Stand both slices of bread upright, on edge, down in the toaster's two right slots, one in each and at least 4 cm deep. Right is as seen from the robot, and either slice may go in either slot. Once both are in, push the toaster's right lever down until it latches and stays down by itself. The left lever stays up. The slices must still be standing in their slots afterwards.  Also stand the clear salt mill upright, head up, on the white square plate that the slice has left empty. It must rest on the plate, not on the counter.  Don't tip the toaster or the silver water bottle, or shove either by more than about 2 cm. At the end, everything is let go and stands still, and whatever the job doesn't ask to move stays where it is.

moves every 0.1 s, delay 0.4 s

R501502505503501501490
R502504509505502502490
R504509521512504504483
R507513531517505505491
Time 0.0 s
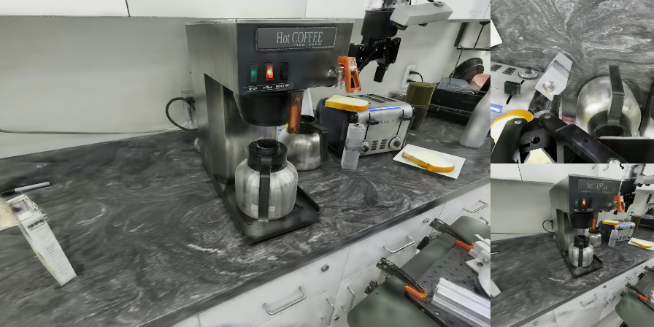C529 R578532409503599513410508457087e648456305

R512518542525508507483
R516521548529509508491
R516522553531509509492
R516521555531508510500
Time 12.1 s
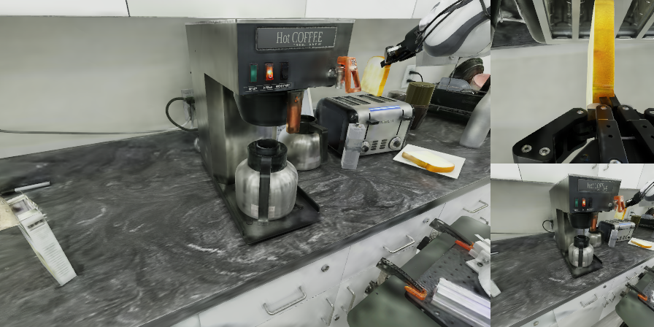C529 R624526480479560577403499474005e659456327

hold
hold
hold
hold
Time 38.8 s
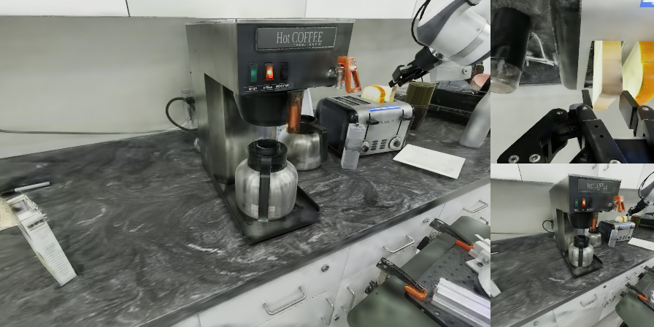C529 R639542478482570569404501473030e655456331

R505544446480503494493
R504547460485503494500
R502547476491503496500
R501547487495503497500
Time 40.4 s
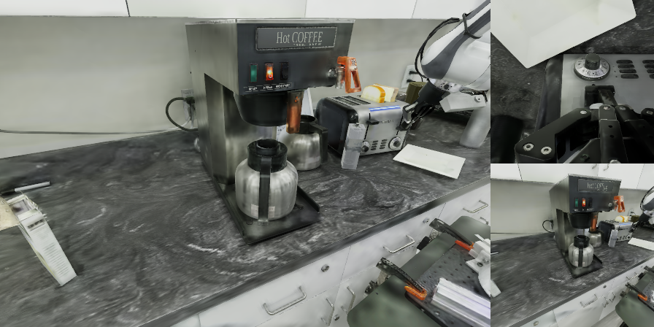C529 R641575451487590541404498473000e648455330

R504521498498501496500
R505518498498501496500
R505516497498501496500
R505515497499501496500
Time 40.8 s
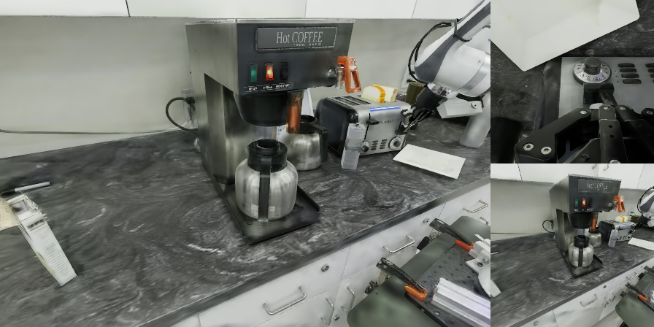C529 R640578452486589543404498473000e646455333

R505514497499501497500
R505513497499501497500
R505511497499501497500
R504508497
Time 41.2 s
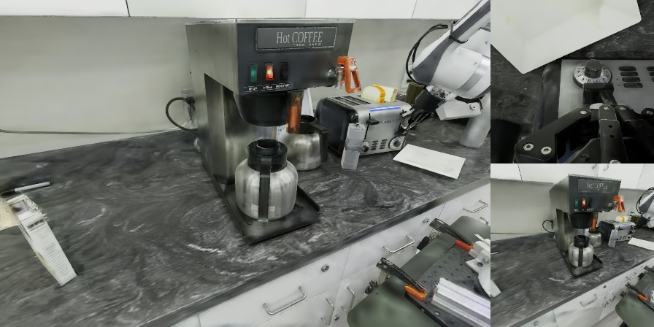C529 R640579452487590543404499473000e645455335

R504508496
R504508496
R504508496
R504508496
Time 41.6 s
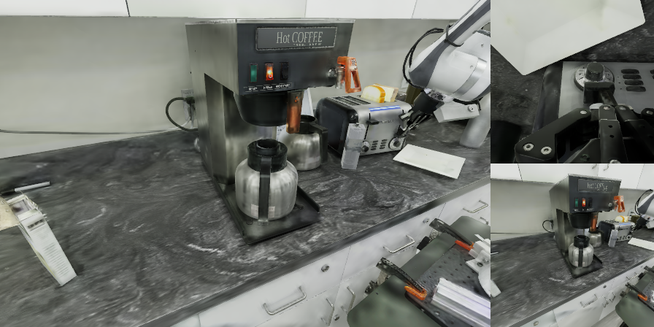C529 R640581452489590543404501473000e644455336

R504508496
R504508496
R504508496
R504508496
R504508496
R505504495
R505500495
R505490489498502499521
R505479483498503500521
R496465472497505502540
R484454462496507504540
R464450454495511505540
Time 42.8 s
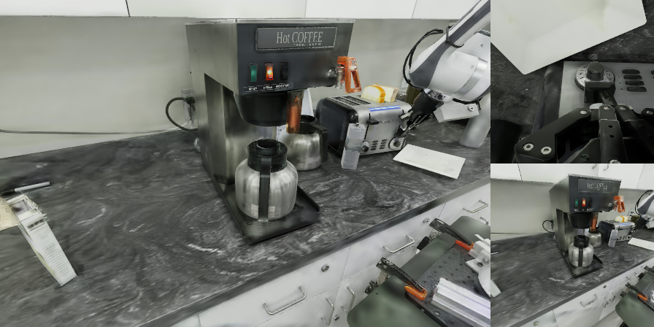C529 R641581453490590543404502472001e645455335

R450445453495515504540
R437449455495519503536
R432455458494522501528
R430466464494524498519
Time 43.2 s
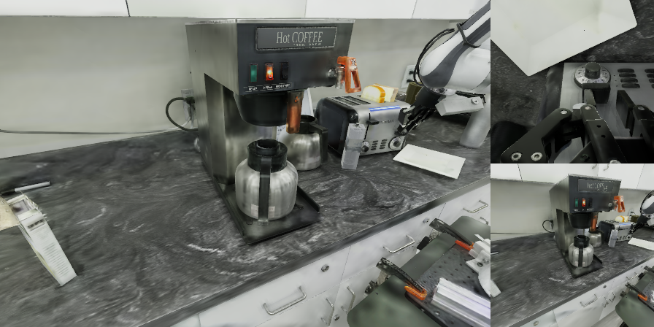C529 R639575449492592539403501477033e646455328

R431474472494526496511
R438482482495525495500
R444488491495524495500
R461492499496520496500
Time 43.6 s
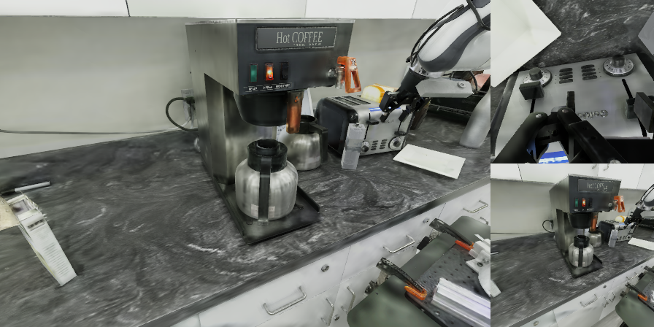C529 R617564438492594533400495492067e643455313

R474495504497516496500
R490495507498511497500
R501493508499507496500
R507491507500505496500
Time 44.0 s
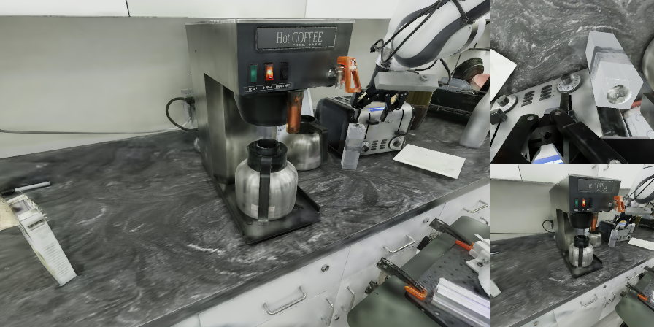C529 R594561429500596528401496514074e637455310

R509490505501504496500
R508489503502504496500
R508489502502504496500
R507490501501503497500
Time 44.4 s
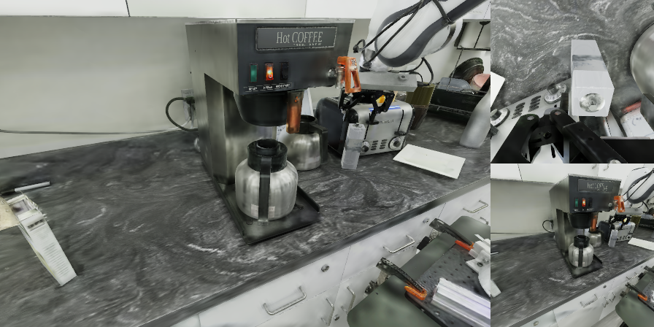C529 R588562430502597524402497522074e635455315

R506492500
R504494499
R503497499
R501499498
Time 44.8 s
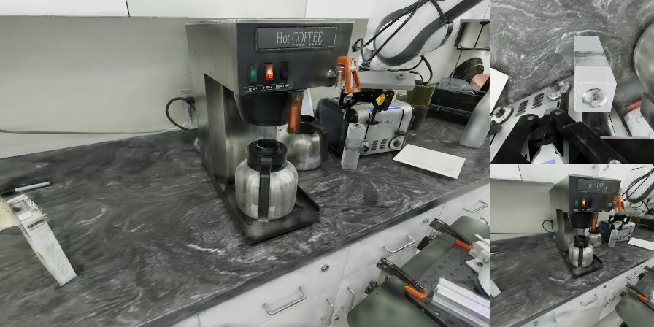C529 R589561431505597524403499524074e634455315

hold
R500502499
R501502499
R501502499
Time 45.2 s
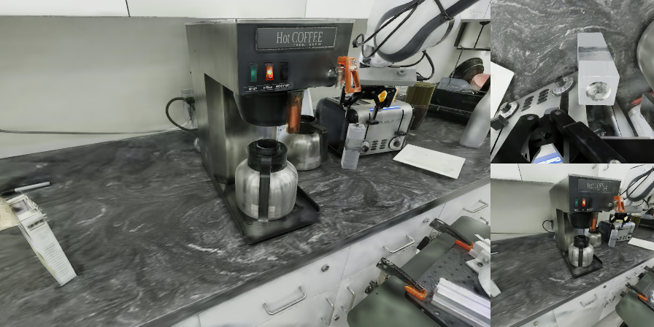C529 R590559431506597525403500525074e634455314

R501502499
hold
hold
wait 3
R500503501
